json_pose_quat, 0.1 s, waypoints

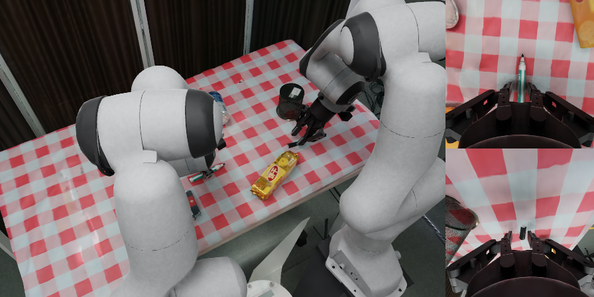R 396 -312 36, 6 50 -87, -99 11 0, 34. L 419 17 27, 2 -18 -98, -100 -8 0, 34. Camera -221 270 1114, 52 -26 -82, -44 -90 0
{"right": {"position": [0.396, -0.312, 0.036], "rotation": [0.195, -0.645, 0.719, 0.172], "gripper": 0.034}, "left": {"position": [0.419, 0.017, 0.027], "rotation": [0.059, 0.731, -0.676, 0.066], "gripper": 0.034}}

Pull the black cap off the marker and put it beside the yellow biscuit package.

{"right": {"position": [0.393, -0.324, 0.084], "rotation": [0.192, -0.644, 0.720, 0.174], "gripper": 0.060}, "left": {"position": [0.415, 0.022, 0.080], "rotation": [0.059, 0.733, -0.675, 0.063], "gripper": 0.060}}
